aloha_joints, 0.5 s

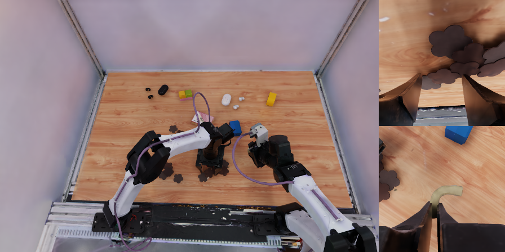R joints 15 53 25 -11 -14 -12, 254 -206 94, 67 42 -61, 54 -84 2, 9. L joints -54 129 98 -59 1 -46, 212 -40 15, -1 -2 -100, -15 -99 2, 52. Camera -144 -19 973, 51 6 -86, 2 -100 -5
[-0.948, 2.249, 1.715, -1.022, 0.013, -0.794, 0.57, 0.261, 0.922, 0.431, -0.183, -0.244, -0.209, 0.10]

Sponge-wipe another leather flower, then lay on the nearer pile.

[-0.951, 2.253, 1.711, -1.014, 0.015, -0.797, 0.30, 0.261, 0.922, 0.431, -0.183, -0.244, -0.209, 0.00]
